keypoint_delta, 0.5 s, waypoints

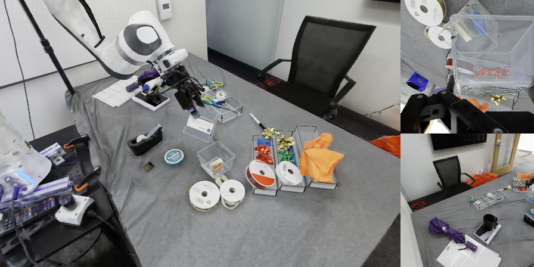R -25 419 562, 48 80 -37, 23 29 93, 84. Camera 620, -4 67 74, 100 6 0

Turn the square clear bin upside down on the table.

R465567608470502509514454406
